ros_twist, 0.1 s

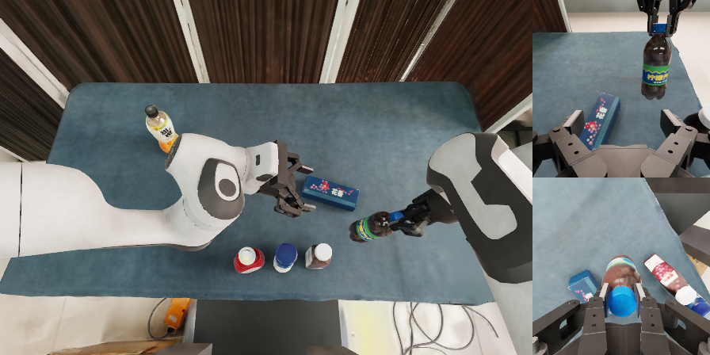R 387 -320 217, -2 36 -93, -74 62 25, 27. L 463 -127 203, 1 -82 -58, -100 -1 0, 85. Camera 213 -26 863, 39 0 -92, 1 -100 0

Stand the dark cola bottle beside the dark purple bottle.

right_twist: {linear: {x: -0.073, y: 0.116, z: -0.026}, angular: {x: -0.42, y: 0.03, z: 0.04}}
right_gripper: {position: 0.000}
left_twist: {linear: {x: 0.000, y: 0.000, z: 0.000}, angular: {x: 0.00, y: 0.00, z: 0.00}}
left_gripper: {position: 0.085}
